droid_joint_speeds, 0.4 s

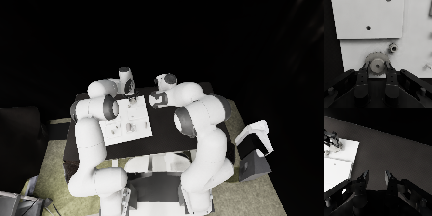R joints 17 15 0 -128 7 168 -55, 619 -71 178, 40 14 -91, 34 -94 0, 36. L joints 4 44 -13 -93 11 135 113, 681 162 49, -2 -2 -100, -15 99 -2, 31. Camera -175 -33 1194, 55 -3 -83, -6 -100 -1

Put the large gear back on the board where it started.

[0.00, 0.00, 0.00, 0.00, 0.00, 0.00, 0.00, 0.57, 0.00, 0.03, 0.00, 0.02, 0.00, 0.00, 0.00, 1.00]
